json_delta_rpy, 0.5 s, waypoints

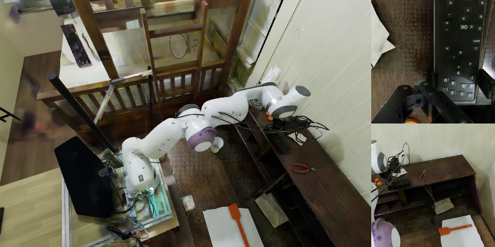R 761 -51 270, 0 -5 -100, -100 -3 1, 62. Camera 116 -336 1182, 18 49 -85, 94 -35 0

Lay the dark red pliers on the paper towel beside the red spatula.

{"arm": {"position": {"x": -7.9, "y": -16.1, "z": 40.1}, "rotation": {"roll": -0.5, "pitch": 0.2, "yaw": 0.9}, "grip": 0.88}}
